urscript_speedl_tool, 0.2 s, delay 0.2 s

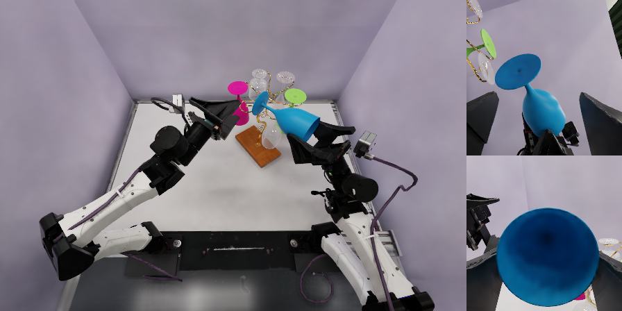R 184 427 338, -54 -60 59, 69 9 72, 81. L 1 411 386, 58 -23 78, 1 -96 -29, 85. Camera 853, 0 86 51, 100 0 0

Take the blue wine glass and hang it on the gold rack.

speedl(in_tool([-0.007, 0.003, 0.001, 0.00, -0.03, 0.03]), a=5) # right
rq_move(61) # right
speedl(in_tool([-0.021, -0.010, -0.001, -0.02, -0.09, -0.25]), a=5) # left
rq_move(2) # left
